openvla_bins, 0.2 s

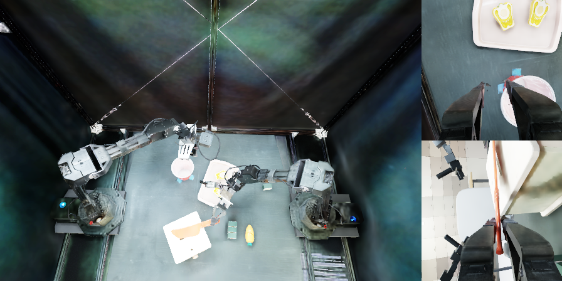R 6 329 939, -59 79 -16, 2 21 98, 4. L -65 50 1026, 34 47 82, -19 88 -43, 25. Camera 1121, 2 -43 -90

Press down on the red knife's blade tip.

127 133 130 122 128 127 0 128 128 128 128 128 128 101
